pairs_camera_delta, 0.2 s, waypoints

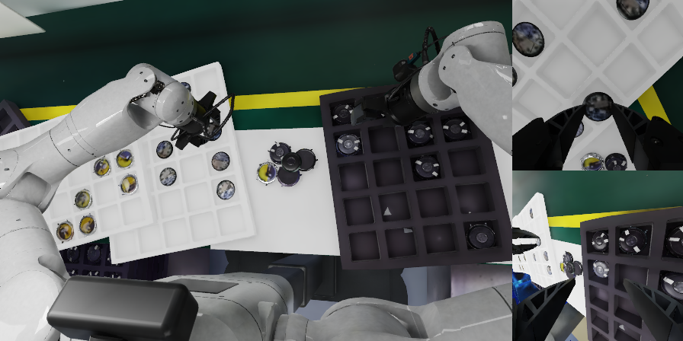R 239 -93 740, -30 19 93, 95 1 30, 75. L -113 -101 904, 27 16 95, 53 -85 0, 49. Camera 865, -27 -16 -95

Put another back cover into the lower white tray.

R: position x=+0 y=+0 z=+0 rotation rx=+0.0 ry=+0.0 rz=-0.1 grip=+1 | L: position x=+4 y=+4 z=+17 rotation rx=+0.0 ry=+0.3 rz=+0.4 grip=-13
